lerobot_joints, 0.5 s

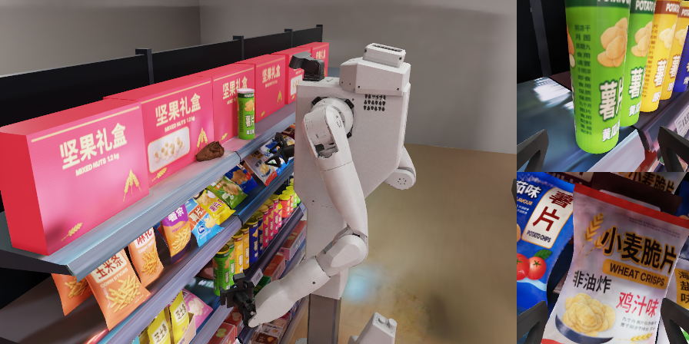R joints 42 -16 -4 149 3 -39 1, 364 -243 467, 93 2 -36, 13 -95 28, 89. L joints -24 7 18 -72 17 -38 70, 324 279 89, 71 -70 0, -70 -71 1, 89. Camera -360 1677 1139, 35 -87 -34, -93 -38 0
{"right_j1.pos": 41.8, "right_j2.pos": -15.9, "right_j3.pos": -3.8, "right_j4.pos": 148.9, "right_j5.pos": 2.8, "right_j6.pos": -39.1, "right_j7.pos": 0.9, "right_grip.pos": 99, "left_j1.pos": -24.0, "left_j2.pos": 6.8, "left_j3.pos": 18.3, "left_j4.pos": -71.7, "left_j5.pos": 17.2, "left_j6.pos": -37.6, "left_j7.pos": 69.9, "left_grip.pos": 99}

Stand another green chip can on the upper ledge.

{"right_j1.pos": 41.8, "right_j2.pos": -15.9, "right_j3.pos": -3.8, "right_j4.pos": 148.9, "right_j5.pos": 2.8, "right_j6.pos": -39.1, "right_j7.pos": 0.9, "right_grip.pos": 99, "left_j1.pos": -21.6, "left_j2.pos": 6.4, "left_j3.pos": 18.6, "left_j4.pos": -68.2, "left_j5.pos": 16.3, "left_j6.pos": -38.8, "left_j7.pos": 70.1, "left_grip.pos": 100}
